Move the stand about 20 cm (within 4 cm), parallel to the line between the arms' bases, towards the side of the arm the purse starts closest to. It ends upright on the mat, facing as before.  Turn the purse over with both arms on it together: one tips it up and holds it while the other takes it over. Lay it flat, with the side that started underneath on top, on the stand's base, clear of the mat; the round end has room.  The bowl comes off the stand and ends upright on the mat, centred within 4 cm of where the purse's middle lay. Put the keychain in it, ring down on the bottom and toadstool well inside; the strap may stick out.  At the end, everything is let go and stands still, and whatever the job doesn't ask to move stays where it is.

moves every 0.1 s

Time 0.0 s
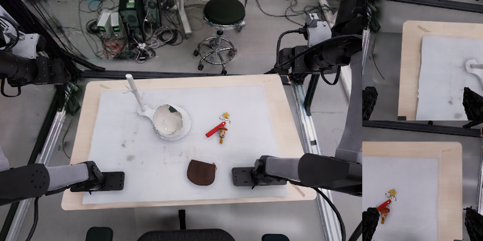C566 R582607343498589546600501503094 L402610339497589545600501504094

L515502499500504501493
L530504498501507502493
L542505497501509502500
L529500496503505502500
L525495494506503503491
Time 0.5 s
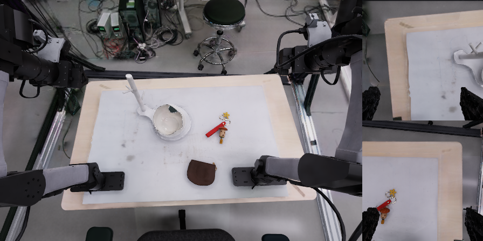C566 R582607343498589546600501503094 L415613338503591542599501490086

L528496492507504503491
L537498489507507503500
L526496492507504502500
L522497492508502501491
L525498490508503501491
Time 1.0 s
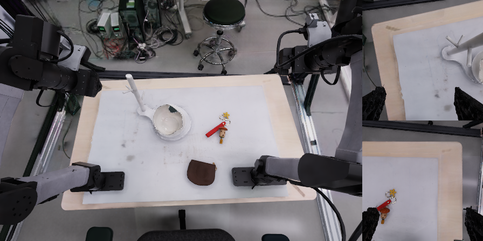C566 R582607343498589546600501503094 L429615334506589545597505478074

L533499486508506501500
L524496490508504500500
L521496489509503499491
L523498487509504499491
L531499482510507498495
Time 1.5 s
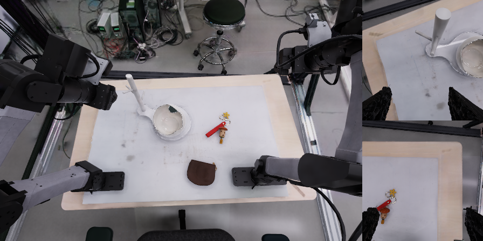C566 R582607343498589546600501503094 L441617328511588547593507465063

L522497489509503498500
L521497491509502496490
L525498491510503495490
L530500487510506495495
L532500488510506494490
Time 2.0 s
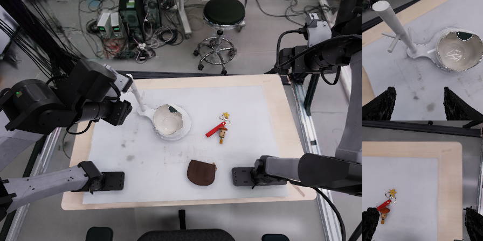C566 R582607343498589546600501503094 L455621319520585550586509450052

L533500490510505493490
L531500493509504492495
L533500494509504491500
L536500495508504490500
L535500495508504491500
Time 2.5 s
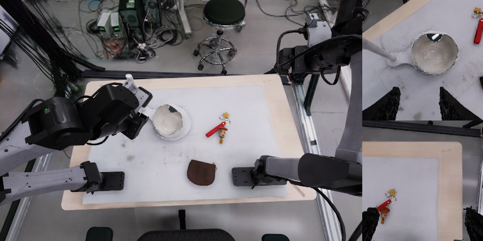C566 R582607343498589546600501503094 L469625313531581550579508439045

L537502497507504491500
L540506498506504492500
L539508499505503492500
L541509500505503492500
L543509502505503492500
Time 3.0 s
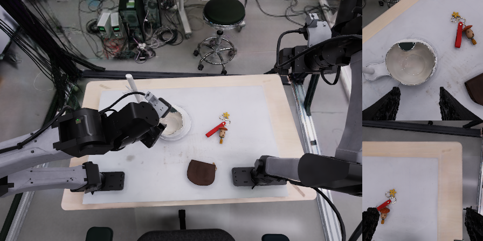C566 R582607343498589546600501503094 L483631310540577549573506432045

L542509503505503492500
L542512505504503492500
L542513507504503492500
L544514508504503492500
L545517507504505492500
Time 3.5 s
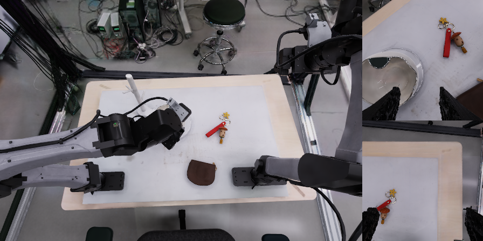C566 R582607343498589546600501503094 L497640311545575548570504429045

L544519506504506492500
L544520506504507492500
L536512504504506493500
L535513503504507493500
L536516502504507493500
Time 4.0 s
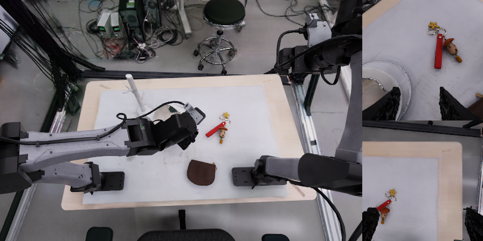C566 R582607343498589546600501503094 L508649313549573547567503426045

L537523502504508493500
L530520501503507494500
L527514500503506494500
L525508500504506493500
L524509500503506493500
